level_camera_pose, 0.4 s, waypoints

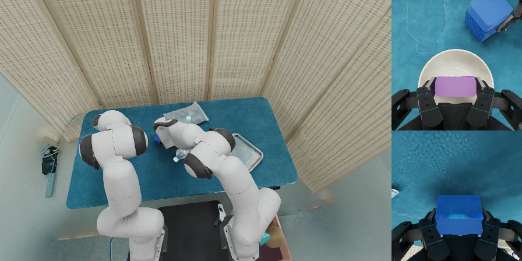R -209 1188 700, -56 79 25, -41 0 -91, 60. L -376 1156 691, 37 91 21, 50 0 -87, 58. Camera 1217, 1 84 55, 100 -1 0
R448797425444579525459500409060 L406789423537591521550500413058

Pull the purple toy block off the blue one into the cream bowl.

R447797425444579525460500408020 L406790423537590522550500414018
